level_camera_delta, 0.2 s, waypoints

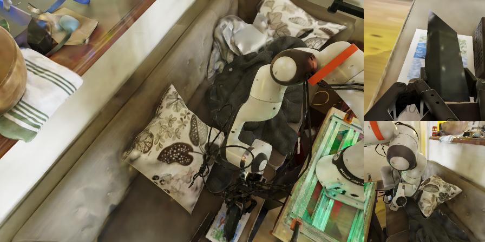R 227 1130 109, -34 53 -78, -93 -5 37, 52. Camera 1188, 0 89 45, 100 0 0

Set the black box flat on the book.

R498515500501500500460
